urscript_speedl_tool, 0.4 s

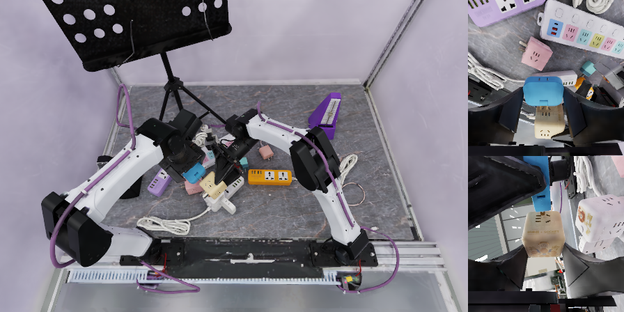R -67 688 295, -71 19 -68, 18 98 8, 57. L -158 686 342, -10 96 28, 68 -14 72, 65. Camera 850, -3 87 49, 100 3 0

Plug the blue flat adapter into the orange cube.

speedl(in_tool([0.000, 0.000, 0.000, 0.00, 0.00, 0.00]), a=5) # right
rq_move(130) # right
speedl(in_tool([0.001, 0.000, 0.000, 0.01, 0.01, -0.01]), a=5) # left
rq_move(111) # left
